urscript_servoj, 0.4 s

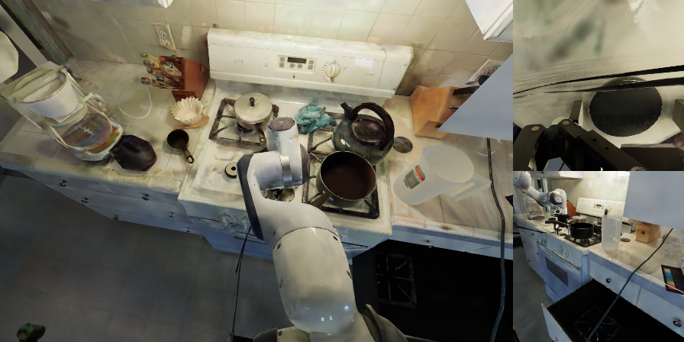R joints 25 44 -13 -78 2 111 145, 676 157 -2, -12 -16 -98, 77 -64 1, 86. Camera 331 209 804, 46 8 -89, 17 -99 0
servoj([0.4400, 0.7601, -0.2348, -1.3527, 0.0321, 1.9413, 2.5297])
rq_move(5)

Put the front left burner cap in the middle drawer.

servoj([0.4447, 0.7627, -0.2408, -1.3504, 0.0369, 1.9310, 2.5261])
rq_move(159)
